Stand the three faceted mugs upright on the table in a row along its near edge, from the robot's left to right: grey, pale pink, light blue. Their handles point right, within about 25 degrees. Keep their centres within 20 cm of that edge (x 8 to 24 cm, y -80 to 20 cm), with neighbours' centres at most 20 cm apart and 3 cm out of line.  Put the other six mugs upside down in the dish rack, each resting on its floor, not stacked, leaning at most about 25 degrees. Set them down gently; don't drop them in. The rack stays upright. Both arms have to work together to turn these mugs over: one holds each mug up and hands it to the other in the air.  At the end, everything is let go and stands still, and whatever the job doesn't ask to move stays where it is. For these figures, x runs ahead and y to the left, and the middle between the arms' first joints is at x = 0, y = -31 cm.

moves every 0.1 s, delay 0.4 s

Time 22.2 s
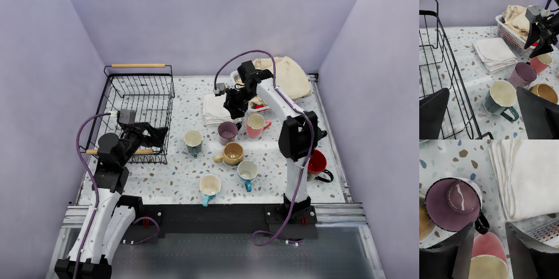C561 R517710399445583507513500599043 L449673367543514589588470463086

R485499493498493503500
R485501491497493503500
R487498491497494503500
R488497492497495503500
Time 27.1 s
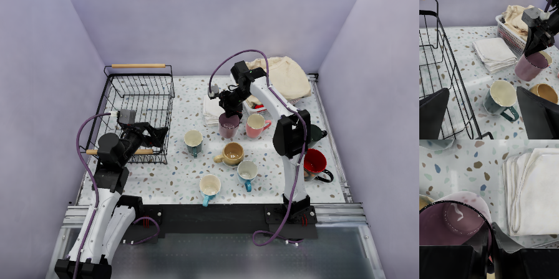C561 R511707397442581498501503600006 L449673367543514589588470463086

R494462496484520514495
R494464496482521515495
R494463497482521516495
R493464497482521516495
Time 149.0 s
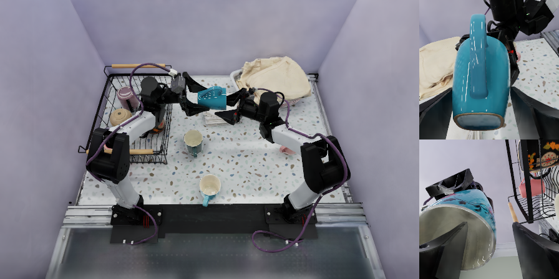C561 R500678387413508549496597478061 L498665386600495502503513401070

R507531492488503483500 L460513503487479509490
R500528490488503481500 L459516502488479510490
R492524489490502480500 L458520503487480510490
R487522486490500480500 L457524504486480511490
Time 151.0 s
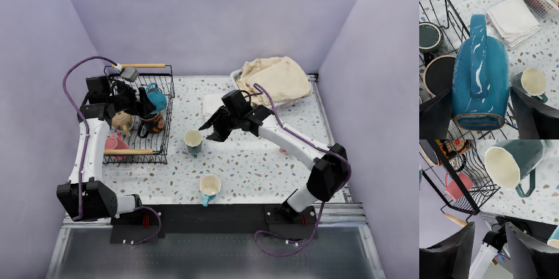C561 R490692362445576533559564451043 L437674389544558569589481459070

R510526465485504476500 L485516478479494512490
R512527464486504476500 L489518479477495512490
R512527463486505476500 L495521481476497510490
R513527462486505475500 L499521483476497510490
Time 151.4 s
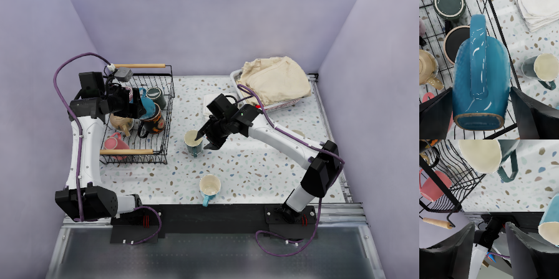C561 R487694351458587525569548446043 L427673381525572564596490475070

R513526464487505476500 L502522486476497508490
R514525468488505477500 L504521489478496506490
R516523473489505479500 L505519492481496504490
R515520478491504482500 L507517495484497503490
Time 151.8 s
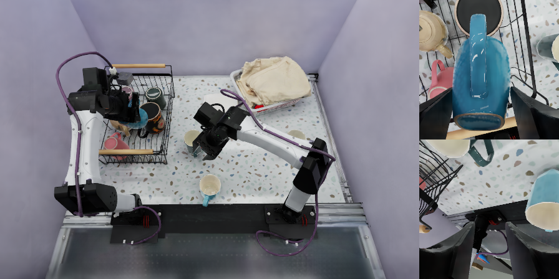C561 R487697340473595515575531442043 L423677374510586549598499482070

R514518483493503484500 L508515497487498502490
R513517485494502486500 L509513500489499501490
R511516487495502487500 L509513501490499500490
R511516488495502487500 L509512501490500499490
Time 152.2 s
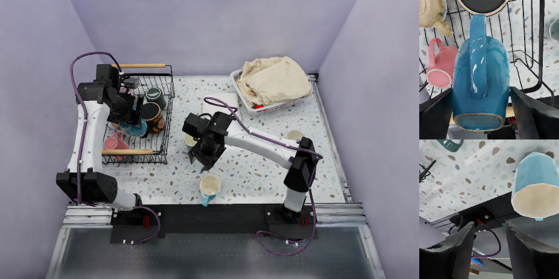C561 R486701332485599508577516439043 L423682370500594534599505486070

R511514492496502488500 L508510502492500498490
R510514492496502489500 L509511502492501498490
R510514492496501489500 L510511503492501498490
R510514492497501490500 L510511503493502498490
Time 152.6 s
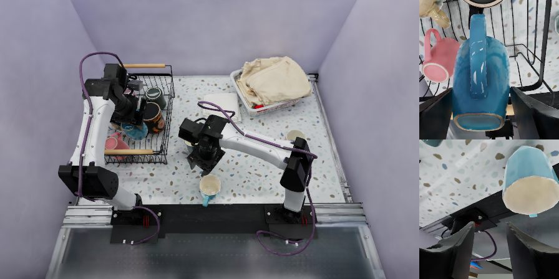C561 R486702328490599505578511438043 L424684370496596528599508487070

R510513494497501490500 L509510503494502498490
R511512496497501490500 L507509501494502497490
R512512498497501491500 L507508501495501497490
R512512498497501491500 L507508501495502497490
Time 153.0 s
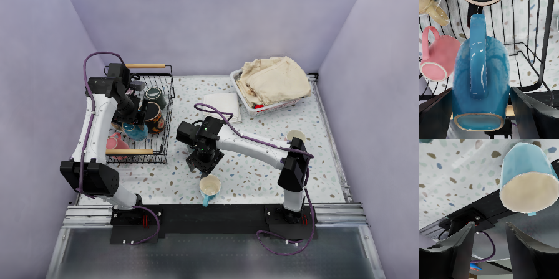C561 R486703327492600503578508438043 L425685370495597525599508488070

R512512497497501491500 L507508501495502497490
R511511498498501492500 L507507501495502497490
R508507499499501494500 L506505500496501498490
R505502500500501497500 L505501500498501498490
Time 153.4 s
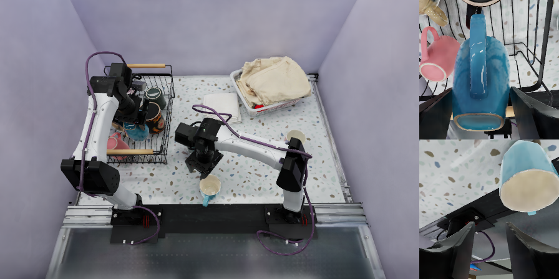C561 R486704326493600503579507439043 L425686370495597524599508488070

R503500500 L504499499
L502498499
hold
hold
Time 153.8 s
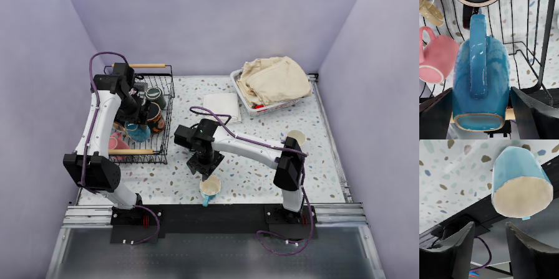C561 R488706325500600501578501438043 L426688371495598520599507487070

hold
hold
hold
R497503501 L500504502501500500490
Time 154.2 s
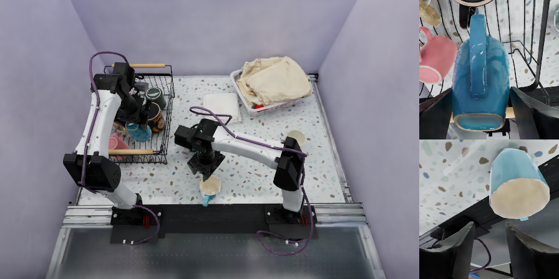C561 R489706325501600501578500438043 L427687370497598520599506486070

R494506502501500503500 L500507505502500500490
R493515503501500503500 L501517505
R493523503501500503500 L502527506
R496530501 L503536503500500500490
R496531501 L503537503
R497528501500500502500 L503536503503499500490
R497523501 L503535502503499500490
R497516501 L503531502503499500490
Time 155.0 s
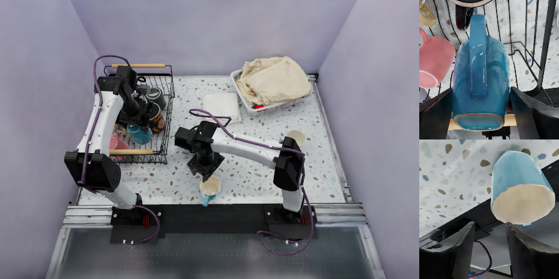C561 R489712325501600501578500438043 L427695370497599515599506486070

R499514500500500501500 L502529502503500500490
R499508501500500501460 L501524502504500500490
R498505501500500501460 L500521503504500500490
R499504501500500501472 L499516502504500501490
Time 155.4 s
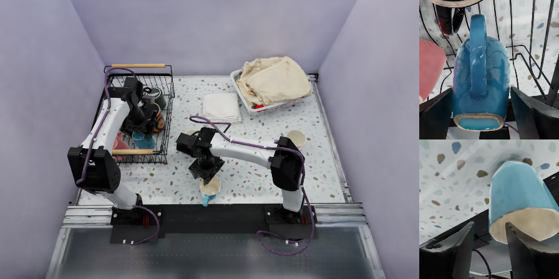C561 R489719325502600501578499438043 L428707368497599512599505486070

R499505501500500501493 L499514501503500501490
R499505500500500501493 L499511499
R499505500500500501492 L498509498
R501499498499498501492 L498506498
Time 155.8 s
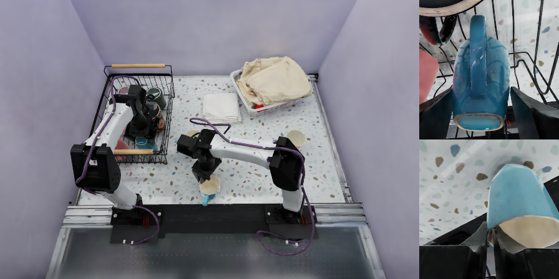C561 R489720325502600501578499438008 L428714368497599511599505486070

R504493496498497500492 L498503499
R506484495497491500492 L498502499502500501517
R508474493496485500492 L498501498502500501517
R511467495496478501492 L498501498502500501516
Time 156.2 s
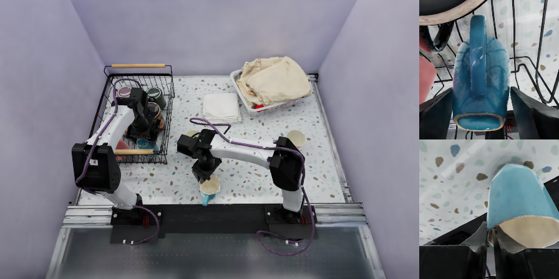C561 R489720325501600501578500438008 L429717368497599511599505485070

R513461497496473502493 L498502497
R520461500496469501493 L498500493498500501500
R527462501496468500493 L498496490495500501500
R533463503496467500493 L498484489496499501500
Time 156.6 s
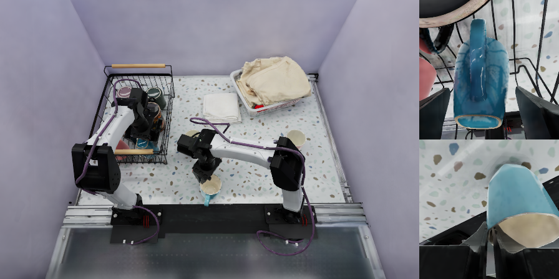C561 R490718325502600501583499445008 L429717368497599514599505486085

R537464503496466500493 L498473488496499501500
R540463503496466502493 L498463495500498500500
R541462503497466503493 L498460499503497500500
R542463503498465504493 L496466499503496500500
